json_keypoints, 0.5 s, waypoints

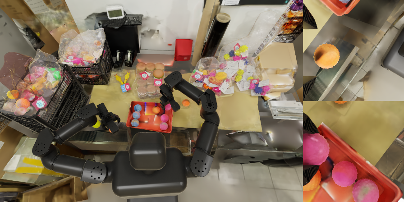R 461 -153 111, 7 -11 -99, -48 87 -13, 47. L 338 253 99, 1 1 -100, -49 87 0, 81. Camera -96 -15 1198, 49 -2 -87, -6 -100 -1
{"right": {"points": [453.2, -139.1, 230.3, 477.1, -181.8, 115.7, 445.1, -123.4, 106.9]}, "left": {"points": [336.5, 252.5, 219.3, 313.0, 297.1, 99.3, 362.8, 209.2, 99.4]}}

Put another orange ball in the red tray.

{"right": {"points": [456.2, -131.1, 228.1, 469.8, -155.1, 110.7, 457.7, -134.1, 107.5]}, "left": {"points": [332.1, 260.5, 215.1, 308.2, 305.5, 95.2, 358.2, 217.1, 95.1]}}
